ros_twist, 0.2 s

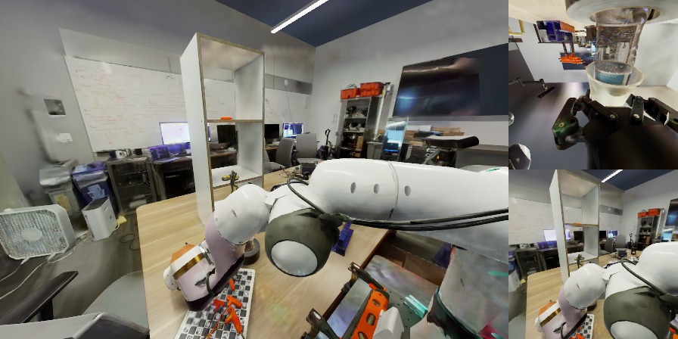R 596 96 176, 7 -97 23, 100 7 0, 72. Camera 74 430 602, 78 -56 -28, -58 -81 -1

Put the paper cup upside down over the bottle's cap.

twist: {linear: {x: 0.003, y: -0.001, z: 0.004}, angular: {x: 0.02, y: 0.00, z: -0.01}}
gripper: {position: 0.082}
